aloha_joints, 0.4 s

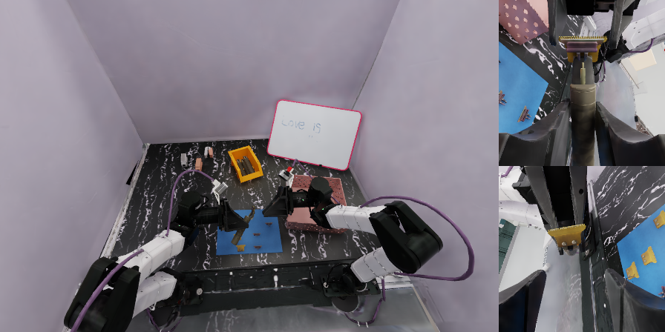R joints 27 87 30 55 -63 55, 210 -16 179, 1 100 -3, 56 -3 -82, 60. L joints -22 66 21 31 61 -41, 176 65 170, 12 -99 -11, -59 -16 79, 22. Camera -124 68 826, 64 -4 -76, -5 -100 1
[-0.387, 1.146, 0.369, 0.535, 1.060, -0.716, 0.26, 0.472, 1.521, 0.522, 0.963, -1.093, 0.958, 0.69]

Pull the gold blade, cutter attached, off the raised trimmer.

[-0.391, 1.132, 0.382, 0.546, 1.110, -0.717, 0.00, 0.499, 1.583, 0.516, 1.266, -1.120, 1.091, 0.69]
